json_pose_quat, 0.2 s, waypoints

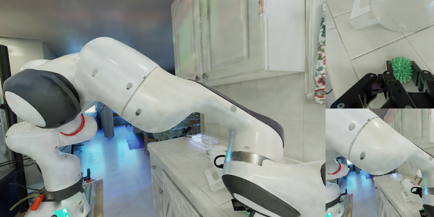R 544 -351 19, 36 62 -69, 87 -50 0, 31. Camera 141 -602 388, 44 90 -7, 89 -44 -7
{"arm": {"position": [0.544, -0.351, 0.019], "rotation": [0.197, -0.796, -0.461, -0.338], "gripper": 0.031}}

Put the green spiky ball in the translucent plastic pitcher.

{"arm": {"position": [0.552, -0.347, 0.038], "rotation": [0.200, -0.796, -0.461, -0.338], "gripper": 0.000}}
